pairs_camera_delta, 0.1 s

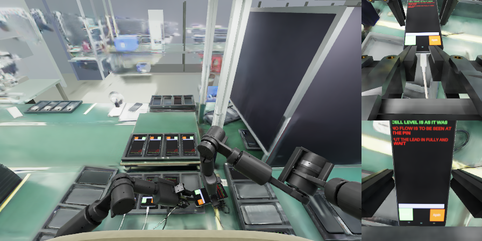R 137 350 689, 16 75 64, 26 59 -77, 73. L 44 345 655, 69 44 57, 24 60 -76, 17. Base. Camera 753, 0 -80 -61

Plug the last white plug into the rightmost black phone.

R: position x=-2 y=-2 z=+0 rotation rx=+0.4 ry=-0.4 rz=+0.1 grip=-11 | L: position x=-4 y=-8 z=-6 rotation rx=+0.0 ry=-0.2 rz=+0.0 grip=+2 | base forward=+0 left=+0 turn_left=+0.0
